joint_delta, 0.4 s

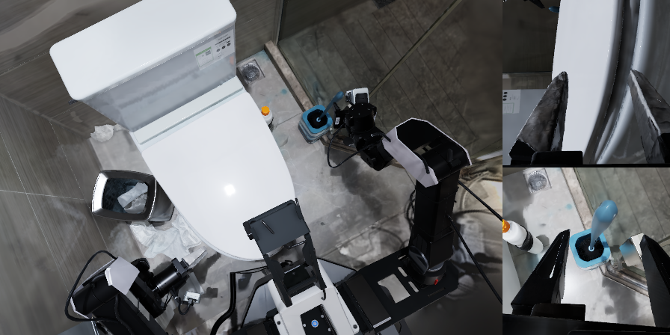R joints 1 97 -36 -54 -18 16, 440 -369 470, 74 -29 -61, -37 -93 -1, 54. L joints 7 114 -7 -69 -78 150, 232 198 449, 22 -95 -24, -21 20 -96, 48. Camera 245 38 1352, 16 -8 -98, -43 -90 0

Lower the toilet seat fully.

R500500500500500500499 L545293498701495443533
